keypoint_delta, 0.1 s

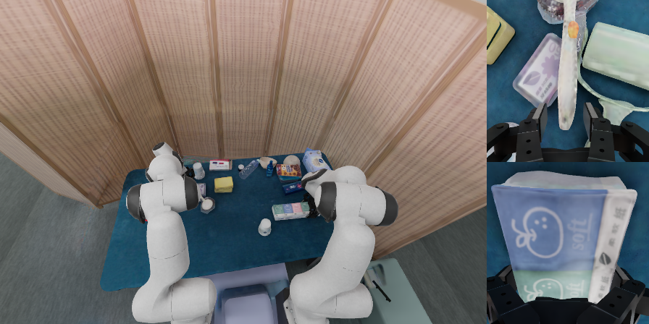R 398 1128 555, -31 95 -4, 13 0 -99, 85. L -294 1077 693, 33 94 -6, -71 20 -68, 38. Camera 1148, 2 78 63, 100 -3 0

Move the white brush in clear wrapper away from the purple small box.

R500496498501500496499500505 L505523504501499503495501497
